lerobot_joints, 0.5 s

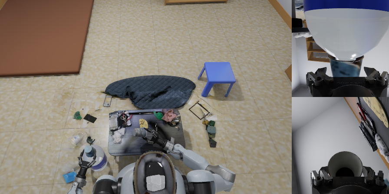R joints -53 50 -28 85 143 -32 -28, 425 34 398, 49 86 17, -36 37 -85, 76. L joints 99 -70 -57 -74 134 39 -59, 325 429 345, 96 -26 14, 26 96 0, 89. Camera -91 25 1667, 55 -2 -84, -5 -100 -1
{"right_j1.pos": -53.2, "right_j2.pos": 49.9, "right_j3.pos": -28.3, "right_j4.pos": 85.3, "right_j5.pos": 143.3, "right_j6.pos": -32.5, "right_j7.pos": -27.8, "right_grip.pos": 75, "left_j1.pos": 98.7, "left_j2.pos": -70.1, "left_j3.pos": -57.2, "left_j4.pos": -73.6, "left_j5.pos": 133.7, "left_j6.pos": 38.9, "left_j7.pos": -59.1, "left_grip.pos": 88}

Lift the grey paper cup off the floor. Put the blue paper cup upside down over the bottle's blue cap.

{"right_j1.pos": -53.2, "right_j2.pos": 49.9, "right_j3.pos": -28.3, "right_j4.pos": 85.3, "right_j5.pos": 143.3, "right_j6.pos": -32.5, "right_j7.pos": -27.8, "right_grip.pos": 52, "left_j1.pos": 101.1, "left_j2.pos": -71.4, "left_j3.pos": -60.6, "left_j4.pos": -71.3, "left_j5.pos": 130.2, "left_j6.pos": 40.3, "left_j7.pos": -66.0, "left_grip.pos": 96}
